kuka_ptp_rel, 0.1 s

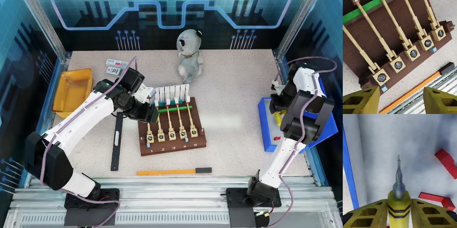R joints -23 117 94 -73 2 -24, 334 -450 80, -10 1 -99, 3 -100 -1, 20. L joints -31 86 76 -59 20 -15, 255 86 186, 10 -44 -89, -37 -85 38, 41. Camera -173 7 956, 50 0 -87, -1 -100 0

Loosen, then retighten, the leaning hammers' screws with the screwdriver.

R: PTP_REL {A1 0.51, A2 -1.29, A3 -1.49, A4 0.60, A5 -1.06, A6 2.73}
R: GRIP(0.0)
L: PTP_REL {A1 -0.61, A2 0.63, A3 0.12, A4 2.09, A5 1.61, A6 0.53}
L: GRIP(41.9)
